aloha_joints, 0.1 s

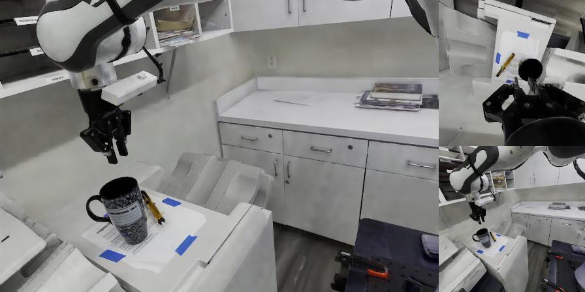R joints 1 24 2 -85 -1 112 -6, 692 40 223, 3 0 -100, -15 99 0, 34. Camera 170 402 508, 49 -75 -46, -86 -49 -13
[0.024, 0.421, 0.041, -1.488, -0.019, 1.952, -0.108, 0.38]

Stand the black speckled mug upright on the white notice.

[0.027, 0.423, 0.041, -1.473, -0.027, 1.914, -0.111, 0.39]
